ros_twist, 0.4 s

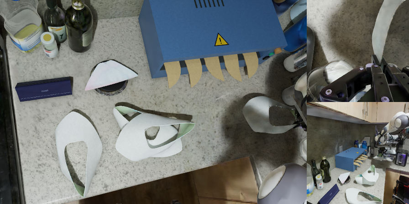R 462 -512 116, -18 -6 -98, 95 23 -19, 6. Camera 301 203 953, 27 -23 -94, -6 -97 22

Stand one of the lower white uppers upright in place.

twist: {linear: {x: -0.037, y: 0.017, z: -0.001}, angular: {x: 0.00, y: -0.01, z: -0.69}}
gripper: {position: 0.000}
